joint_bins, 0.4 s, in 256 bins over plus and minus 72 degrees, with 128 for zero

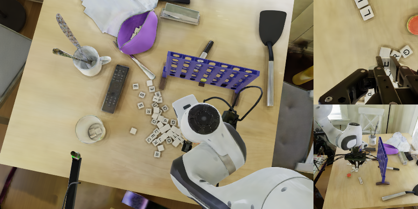R joints -27 25 42 -144 -48 155 -36, 406 158 58, -1 -3 -100, -100 -6 1, 17. Camera 297 236 1051, 16 6 -99, 39 -92 1

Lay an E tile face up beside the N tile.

110 132 127 133 129 125 85 0
